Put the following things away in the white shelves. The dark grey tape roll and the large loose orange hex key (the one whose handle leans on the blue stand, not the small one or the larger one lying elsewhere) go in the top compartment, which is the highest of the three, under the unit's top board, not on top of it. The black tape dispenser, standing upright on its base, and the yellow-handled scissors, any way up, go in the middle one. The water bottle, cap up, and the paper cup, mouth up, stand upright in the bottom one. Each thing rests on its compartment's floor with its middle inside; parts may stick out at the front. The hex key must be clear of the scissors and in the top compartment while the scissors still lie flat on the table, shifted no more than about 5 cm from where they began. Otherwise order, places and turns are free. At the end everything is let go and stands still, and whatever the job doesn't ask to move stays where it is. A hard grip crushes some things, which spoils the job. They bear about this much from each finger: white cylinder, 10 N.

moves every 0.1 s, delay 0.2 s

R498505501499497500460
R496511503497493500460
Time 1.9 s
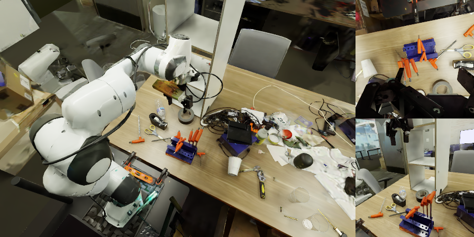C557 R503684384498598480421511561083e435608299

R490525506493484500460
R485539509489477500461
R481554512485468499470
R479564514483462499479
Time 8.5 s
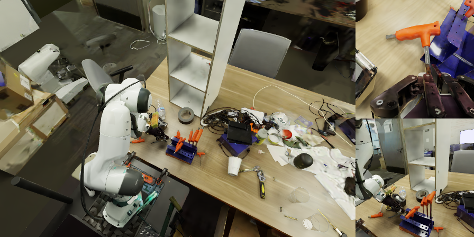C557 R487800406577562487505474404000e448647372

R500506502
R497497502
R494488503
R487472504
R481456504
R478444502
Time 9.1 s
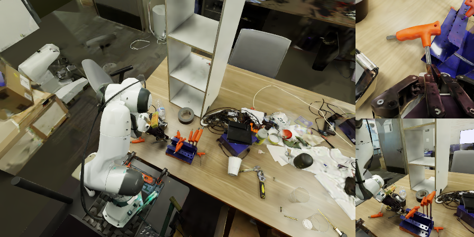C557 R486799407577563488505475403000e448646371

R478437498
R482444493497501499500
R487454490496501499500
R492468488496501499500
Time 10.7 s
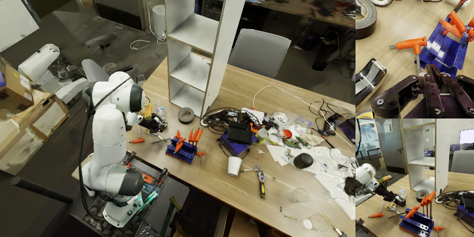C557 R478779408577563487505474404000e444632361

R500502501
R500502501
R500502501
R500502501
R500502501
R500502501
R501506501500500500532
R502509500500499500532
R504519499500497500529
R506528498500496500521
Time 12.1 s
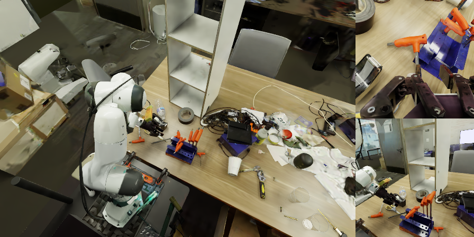C557 R480787405578561489509471405032e445637365

R519544505503495501500
R521539507504497501500
R519531509504498501500
R516526509504499502500
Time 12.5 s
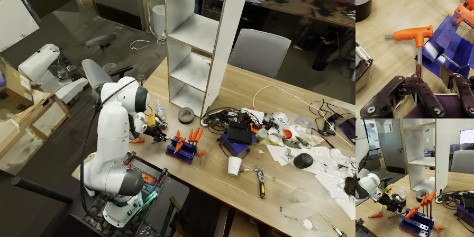C557 R486797403579561492513471405032e447644369

R511521508504499502500
R507517507504499502500
R504514506503499502500
R502512506503499502500
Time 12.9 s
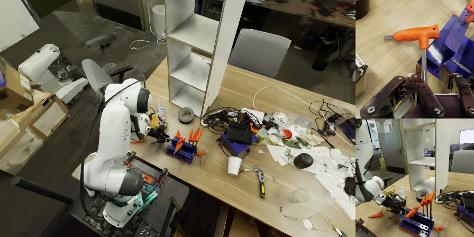C557 R489800404579560493513471405032e448647371

R502511506503499502500
R502511506503499502500
R502511505503499502500
R502510504503500502500
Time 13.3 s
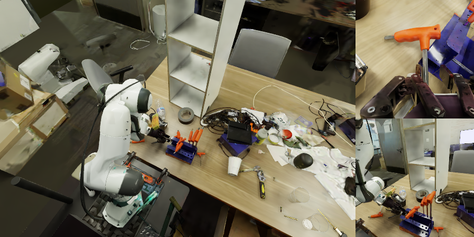C557 R490801404579561493514472405032e449648372

R501508502
R501504501
hold
hold
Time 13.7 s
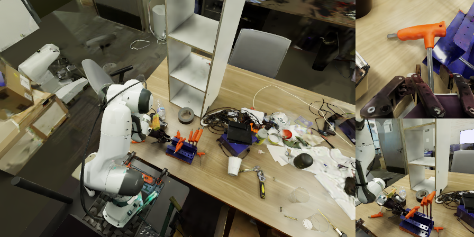C557 R490803405578562495514474404032e449649373

R499498500
R499498500
R499498500
R499498500
R499498500
R499498500
R499498500
R499498500
R499498500500500500468
R499498500500500500468
R499498500500500500470
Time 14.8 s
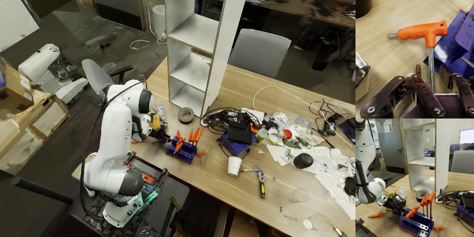C557 R490804405578562495514474404030e450650373

R499498500500500500480
R499498500500500500489
R500498499500500500491
R500498499500500500492
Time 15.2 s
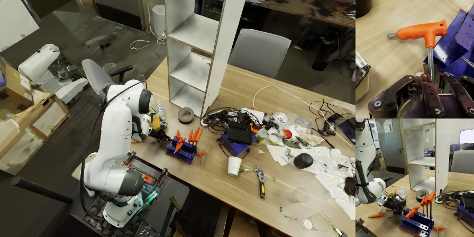C557 R490804405578562495514474404009e450649373

R500498499499500500492
hold
R500498499
R500498499
R500498499
R500499498
R500499498
R499497498
R499494498
R496485499
R493477499
R487463499
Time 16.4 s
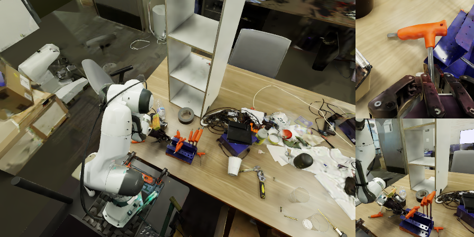C557 R489802406578563495514474404009e449647371

R483452499
R481446499
R481443498
R486452497
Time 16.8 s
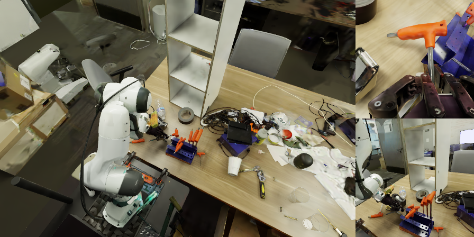C557 R485793407577564495514475404009e448641367

R490463496
R496477495
R500488496
R502494497
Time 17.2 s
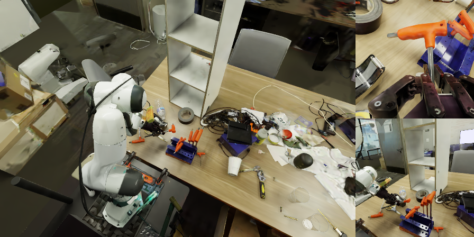C557 R480781407577564495515475404009e445632360

R502497498
R502497500
R502497500
R501497501
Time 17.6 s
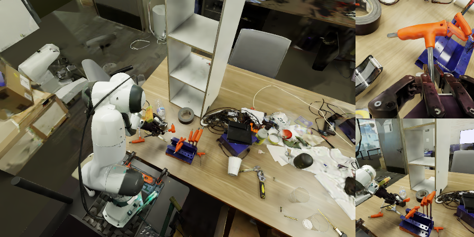C557 R481781405577563495515474404009e445631359

R500498502
R499499503
R500500503
R500500503
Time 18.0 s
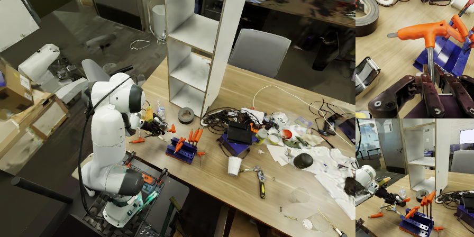C557 R481780405578562494514474405009e444631359

R501500503
R501501502
hold
hold
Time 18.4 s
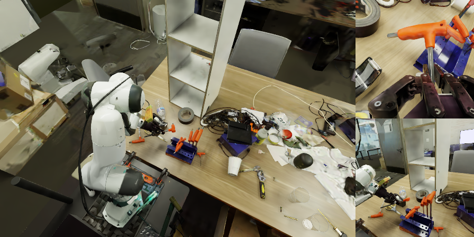C557 R481780406578562495514474405009e444631359

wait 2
R500495501501499501492
R500489502
R501470506503496503492
R501453508504495504492
R501433510506493506492
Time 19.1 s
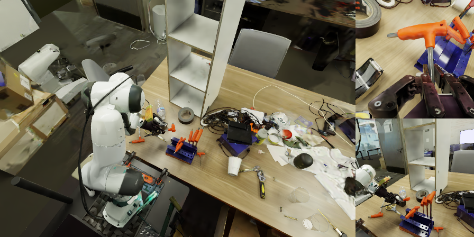C557 R481778407578562495515474405009e444629356

R500419509507492508492
R500412509508491509492
R500409508508490509492
R500410508509489508492
